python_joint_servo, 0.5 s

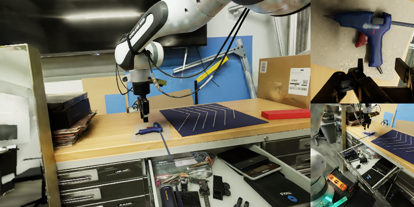R joints 15 42 0 -72 -1 114 -71, 713 200 77, -2 -1 -100, -100 6 2, 51. Camera 73 357 298, 92 -31 -23, -33 -94 -7
arm.servo_j([0.270, 0.726, 0.005, -1.254, -0.015, 1.982, -1.237])
arm.gripper.move(0.051)

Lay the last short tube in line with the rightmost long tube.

arm.servo_j([0.227, 0.709, -0.020, -1.295, -0.099, 2.029, -1.233])
